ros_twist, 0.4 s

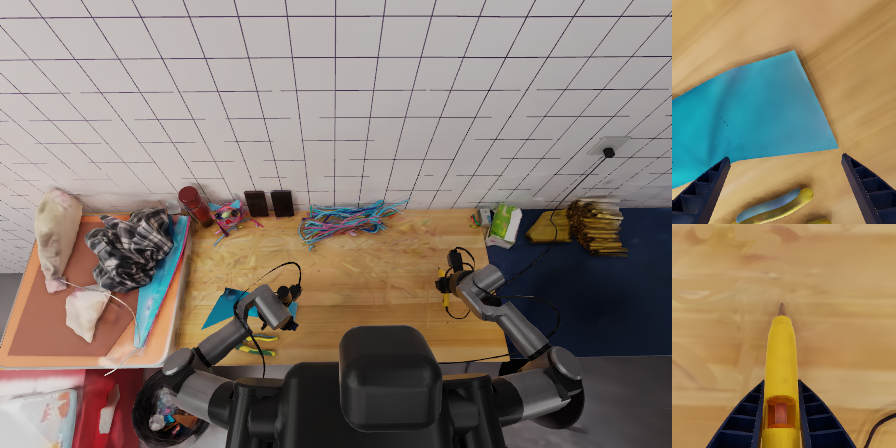R 372 -353 89, 31 1 -95, 3 -100 0, 24. L 267 240 46, 3 1 -100, -55 -83 -2, 88. Camera 47 58 1331, 42 -2 -91, -2 -100 1

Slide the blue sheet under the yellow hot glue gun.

right_twist: {linear: {x: 0.000, y: 0.000, z: 0.000}, angular: {x: 0.00, y: 0.00, z: 0.00}}
right_gripper: {position: 0.000}
left_twist: {linear: {x: 0.025, y: -0.076, z: 0.013}, angular: {x: -0.02, y: 0.06, z: 0.78}}
left_gripper: {position: 0.088}
